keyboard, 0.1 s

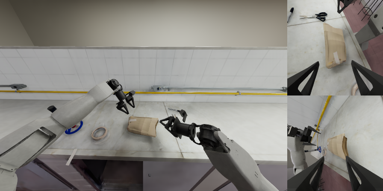R 123 381 331, -65 43 63, 56 83 2, 60. L -91 365 450, 56 76 -32, -35 -14 -93, 90. Base. Head 0 29. Camera 520, 0 49 87, 100 0 0

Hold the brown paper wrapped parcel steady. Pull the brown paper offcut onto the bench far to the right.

R> x1 L> x1 B 3 0 0.0
